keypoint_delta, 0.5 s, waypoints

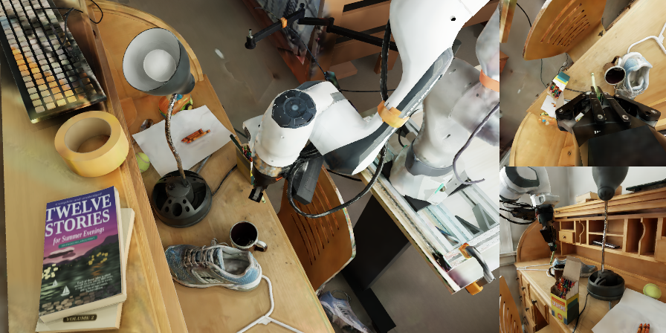R 21 756 450, -14 98 17, -37 11 -92, 6. Camera 954, 0 83 56, 100 0 0

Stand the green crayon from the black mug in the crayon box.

R539509633465478537455474558
